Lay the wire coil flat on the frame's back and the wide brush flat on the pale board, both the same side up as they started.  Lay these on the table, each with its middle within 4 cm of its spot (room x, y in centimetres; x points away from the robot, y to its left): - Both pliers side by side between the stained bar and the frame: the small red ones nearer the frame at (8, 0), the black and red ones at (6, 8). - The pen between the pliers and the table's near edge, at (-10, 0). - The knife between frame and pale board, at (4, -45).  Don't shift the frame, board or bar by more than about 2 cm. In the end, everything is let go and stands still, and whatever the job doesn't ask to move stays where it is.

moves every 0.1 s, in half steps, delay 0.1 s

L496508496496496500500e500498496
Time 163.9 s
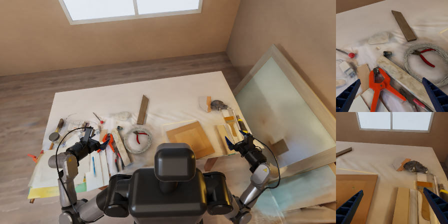C555 R596748377463526589592497539101e587765273 L392751372530557576593498465101e384743266

L487528485488488499500e503496484
L476556469480478499500e506490468
L466576452472468501500e508484454
L459588436466460500500e511478446
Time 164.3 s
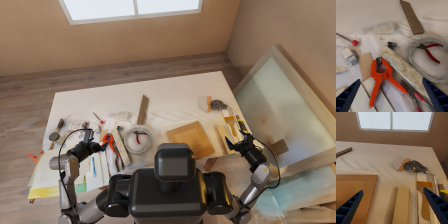C555 R596748377463526589592497539101e587765273 L387760366519567572598493481101e385741261

L458588424466458502500e513472443
L456582416468456504500e515468441
L460572414472456505500e517466443
L466558416478460505500e517466449
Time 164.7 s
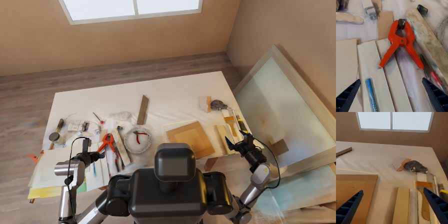C555 R596748377463526589592497539101e587765273 L377777351496582557599494516101e388735250

L474544427482468505500e516468457
L481530443486476505500e512474469
L490518465492486504500e507484482
L499508486e504494492
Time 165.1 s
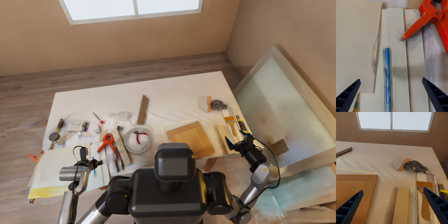C555 R596748377463526589592497539101e587765273 L373783339483587547594500534101e390730244

L500502496
hold
hold
hold
L498514498500502500460
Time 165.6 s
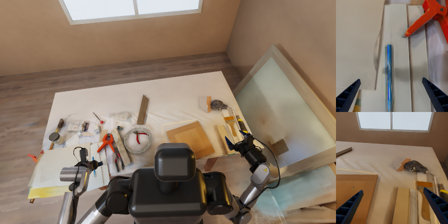C555 R596748377463526589592497539101e587765273 L373784339483587547594500535101e390730243

L496524500500502500460
L494526498500500500460
L496520500500502500463e498488496
L496514500500500500475e496484498
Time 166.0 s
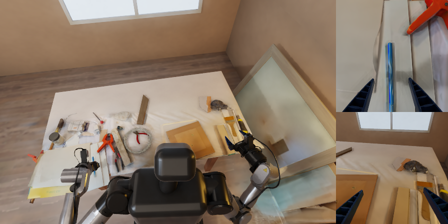C555 R596748377463526589592497539101e587765273 L372788339483586548594500533041e391731242

L498514496498500500490
L498512498
L498512500
L498510500
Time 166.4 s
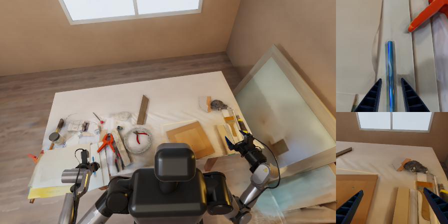C555 R596748377463526589592497539101e587765273 L372790338484587547594500533031e391730242

L500510500
L500510500
L500508500
hold
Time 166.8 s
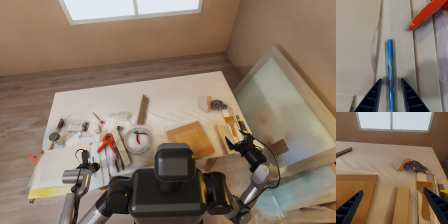C555 R596748377463526589592497539101e587765273 L372792338484587547595500533031e391730242

hold
hold
hold
L498500502500500500469
L498500500500500500469
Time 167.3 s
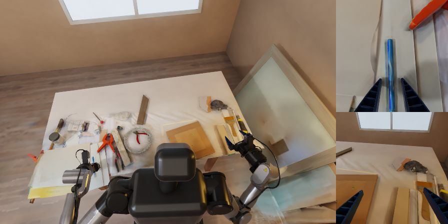C555 R596748377463526589592497539101e587765273 L372792338484587547594500533017e391730242

L500500500500500500483
L500500500500500500494
L500500500500500500494
L500500500500500500494
L500472500
L500444500
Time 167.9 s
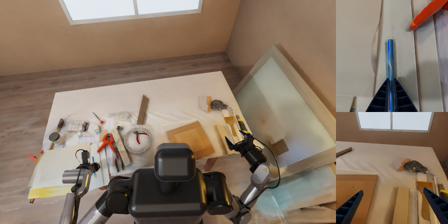C555 R596748377463526589592497539101e587765273 L372791338484587547594500533007e391730242

L498428502
L498430502
L498458502e490466500
L500486502e496478498
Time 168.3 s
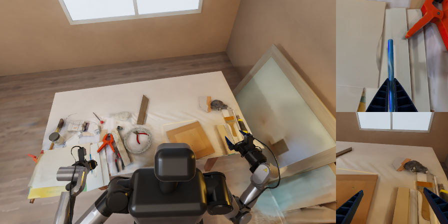C555 R596748377463526589592497539101e587765273 L372778339484587547594500533007e389725243

hold
hold
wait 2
L508502504500502498494e498504504
L529510519500512496494e493512514
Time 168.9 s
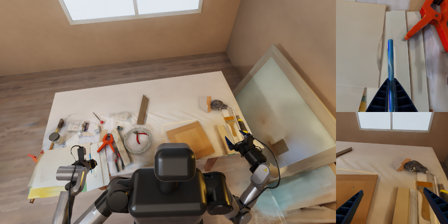C555 R596748377463526589592497539101e587765273 L372778339484587547595500533007e388724244

L560520539502524492494e487524527
L591524555503536488494e480534543
L619524564503548484494e475540559
L641520569505556486494e472542573
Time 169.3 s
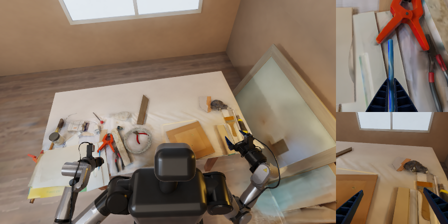C555 R596748377463526589592497539101e587765273 L390783348503587550599492508007e385729251

L653514564505562488494e474540585
L666506554506570490494e475536595
L664500542508574492494e479528601
L657494526508576496494e483518605
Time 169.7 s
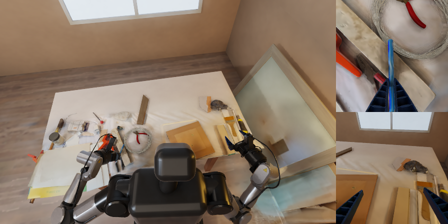C555 R596748377463526589592497539101e587765273 L423785359533584544590486459007e380735269

L644492509508576500494e487506607
L626492496508572504494e491496604
L605494485508568508494e495488596
L583496480507562510494e500480586
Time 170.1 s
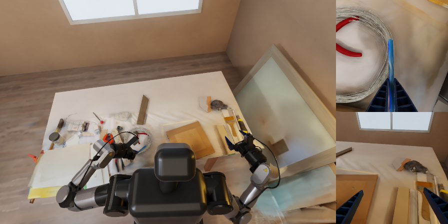C555 R596748377463526589592497539101e587765273 L449784358550583526557491418007e378735288

L561498477507554510494e500476574
L543498478507546510494e503474560
L529500481505538510494e504476548
L519500487504528508494e504482536
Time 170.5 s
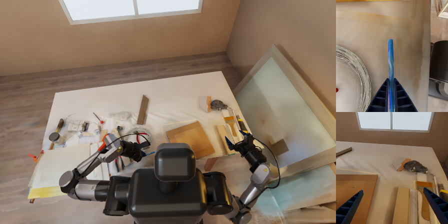C555 R596748377463526589592497539101e587765273 L459784353550586513526499404007e378731301

L508500492502516504494e503488522
Le502494508
hold
hold
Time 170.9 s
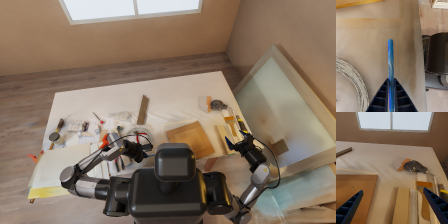C555 R596748377463526589592497539101e587765273 L460784352549587510519500402007e378730304

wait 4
L500518500
L500532500
L502534496
L502526498e498496500
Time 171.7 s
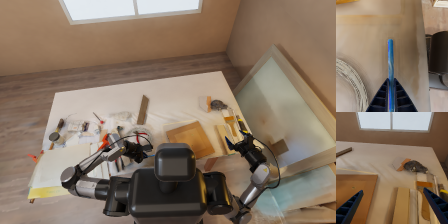C555 R596748377463526589592497539101e587765273 L460788353549587510519500402007e379731304

L502522498e498490502
L496518500
L498514500
L500512500
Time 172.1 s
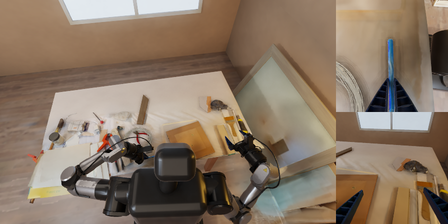C555 R596748377463526589592497539101e587765273 L460792352549587510519500402007e378731303

L502512498
L502512500
L500512500
L502508498
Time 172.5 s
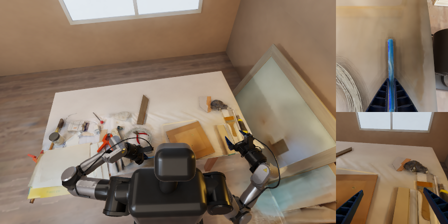C555 R596748377463526589592497539101e587765273 L460794353549587510519500402007e379732303

L502504498
hold
hold
hold
L502500498500500500522
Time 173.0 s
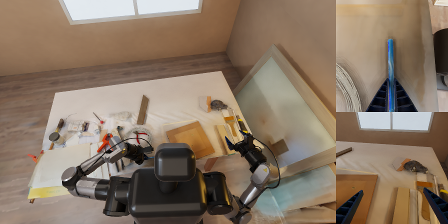C555 R596748377463526589592497539101e587765273 L460795352549587510519500402007e379732303

L500500500500500500522
L500500498500500500515
hold
hold
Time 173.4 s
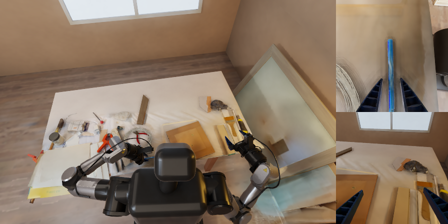C555 R596748377463526589592497539101e587765273 L460795352549587510519500402027e379731303

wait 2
L500458502
L500416502
L500438506
L498482504
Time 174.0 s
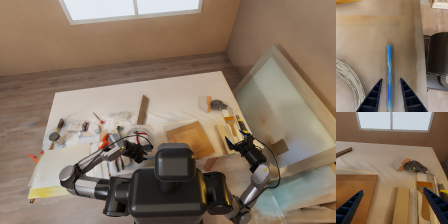C555 R596748377463526589592497539101e587765273 L460785352549586510520500402027e378728304

hold
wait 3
L492502504498502502500e500496504
L471508517498510506500e500484510
L444514533498516510500e499470516
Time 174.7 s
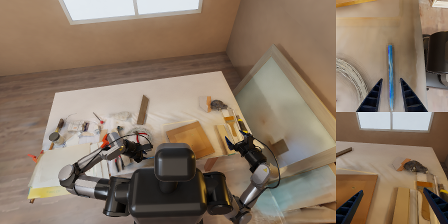C555 R596748377463526589592497539101e587765273 L459785353549587508517500401027e378726305

L426512542497516512500e497462518
L422504546500514510500e497460516
L430498543500512506500e499464512
L453496528500506504500e500476508
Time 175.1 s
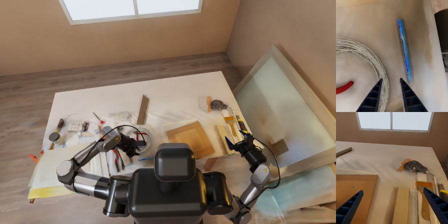C555 R596748377463526589592497539101e587765273 L445786361543590502504500400027e377719308

L479498513e500490504
L496500504
hold
hold
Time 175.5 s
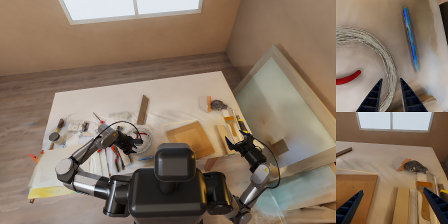C555 R596748377463526589592497539101e587765273 L441786363542591501502500400027e377717309

hold
L498514500500500500517
L500526500500500500517
L500528500500500500509
L502522500
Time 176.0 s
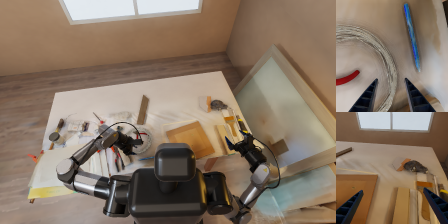C555 R596748377463526589592497539101e587765273 L441789363542591501502500400044e377718309

L500518500
L500514500e500494502
L500512500e500492504
L498510500
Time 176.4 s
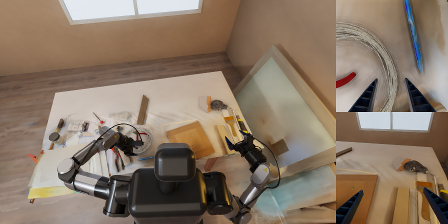C555 R596748377463526589592497539101e587765273 L441792363542591501502500400044e377719310

L500510500
L500512502
L500510500
L500506500
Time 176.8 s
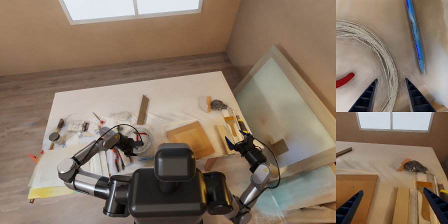C555 R596748377463526589592497539101e587765273 L441794363542591501502500400044e378719310

hold
hold
hold
L500500500500500500460
L500500500500500500460
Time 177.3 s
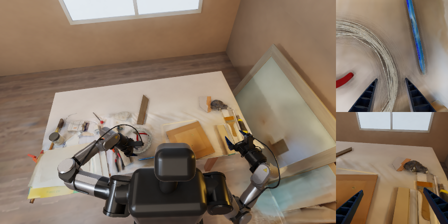C555 R596748377463526589592497539101e587765273 L441794363542591501502500400030e378719310

L500500500500500500471
L500500500500500500491
L500500500500500500493
L500500500500500500493
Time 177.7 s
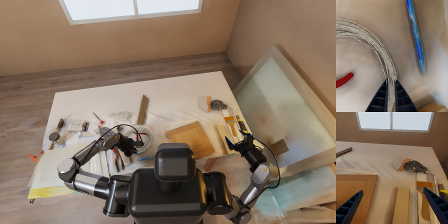C555 R596748377463526589592497539101e587765273 L441794363542591501502500400009e377718310

L500500500500500500493
L500456500
L500410500
L500430508
L500476506
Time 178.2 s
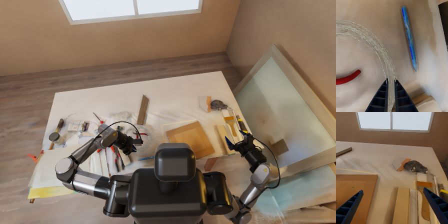C555 R596748377463526589592497539101e587765273 L441783363542591501502500400009e377715310

hold
hold
L510500502500498498493e502504506
L533502514498496494493e511516521
L569506527498496490493e524534545
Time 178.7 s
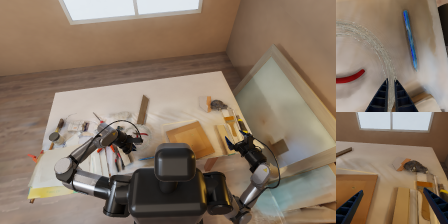C555 R596748377463526589592497539101e587765273 L443784364544590501504499400009e379716313

L604506539499496488493e539544566
L636506541497498486493e558546585
L662502536495502486493e577542598
L679500523495504490493e599532605
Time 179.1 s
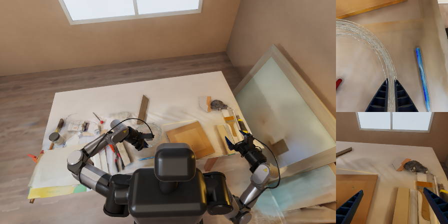C555 R596748377463526589592497539101e587765273 L465785371551586500507496400009e387722324

L690496505496508496493e617516604
L689496487500512502493e631500597
L678498473504514508493e638486583
L656504462505514512493e637476565
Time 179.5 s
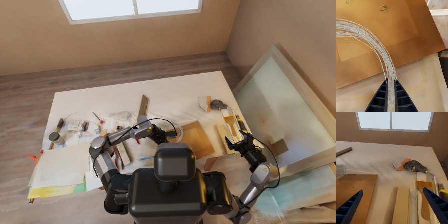C555 R596748377463526589592497539101e587765273 L507785370551586495502493400009e414725345

L630506456509514512493e626470544
L602510461511512513493e607470527
L572510470509508510493e581476516
L541506482506504506493e548484506
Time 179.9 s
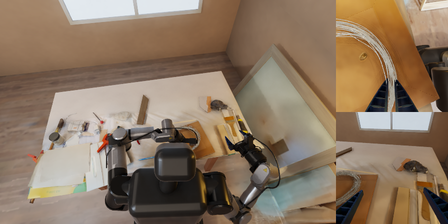C555 R596748377463526589592497539101e587765273 L529787362543590496494499400009e434721353

L514502495e518494503
hold
hold
hold
